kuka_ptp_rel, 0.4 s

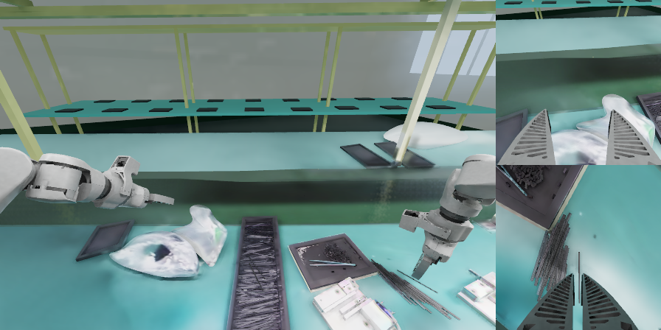R joints 65 -71 -145 -85 48 -44 44, 446 -523 36, 1 1 -100, 67 -74 0, 13. L joints 38 56 -10 -117 -100 74 41, 605 339 224, 71 -10 -69, -14 -99 0, 109. Base. Camera 37 24 643, 89 -1 -45, -2 -100 -1

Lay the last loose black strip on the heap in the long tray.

R: PTP_REL {A1 -1.62, A2 0.32, A3 0.10, A4 1.72, A5 -0.16, A6 1.60, A7 0.25}
R: GRIP(14.3)
